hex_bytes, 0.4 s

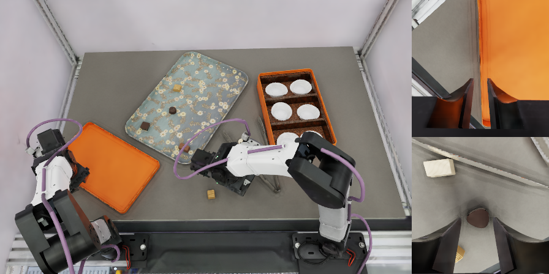R 57 927 363, 29 86 41, 82 -1 -57, 53. L -426 897 351, -35 91 21, 54 1 84, 23. Camera 951, -3 87 49, 100 4 0

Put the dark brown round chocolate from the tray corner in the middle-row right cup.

7FC7FA7FB800800800711800800800800800800C2D
